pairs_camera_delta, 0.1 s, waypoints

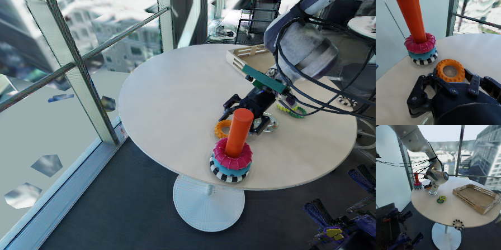R 130 17 573, -69 72 11, -53 -60 60, 84. Camera 438, 0 -70 -71

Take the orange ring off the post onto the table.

position x=-1 y=+1 z=+2 rotation rx=-0.2 ry=-0.2 rz=+0.1 grip=-40
